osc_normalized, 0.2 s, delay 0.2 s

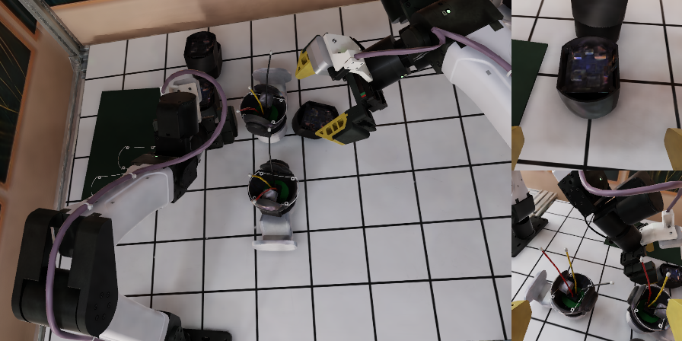R 338 50 269, -26 87 -41, 94 32 10, 90. L 420 293 72, 74 14 -66, 18 -98 -1, 91. Camera -10 -20 877, 36 22 -91, 8 -98 -20

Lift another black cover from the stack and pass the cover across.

[0.004, -0.001, -0.004, -0.003, 0.001, -0.002, -0.94, 0.003, 0.002, 0.000, 0.000, 0.000, 0.000, -0.97]
